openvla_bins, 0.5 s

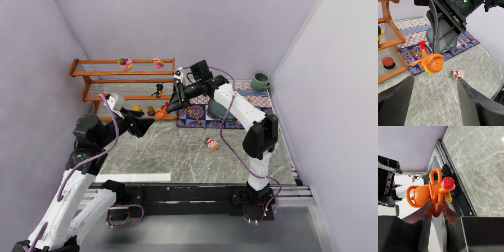R -83 -78 717, -92 30 25, 31 16 94, 15. L -162 -37 633, 66 -61 43, 73 40 -56, 66. Camera 859, 2 -52 -86

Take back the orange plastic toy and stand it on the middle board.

124 129 128 106 127 129 0 121 128 126 163 121 163 192
